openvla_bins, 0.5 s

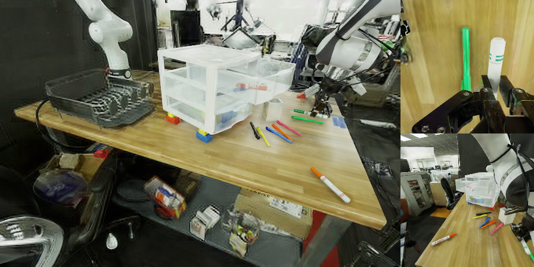R 510 -93 870, -15 78 61, -43 50 -75, 14. Camera 445, 1 -84 -54

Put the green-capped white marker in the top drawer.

128 128 127 128 128 129 1
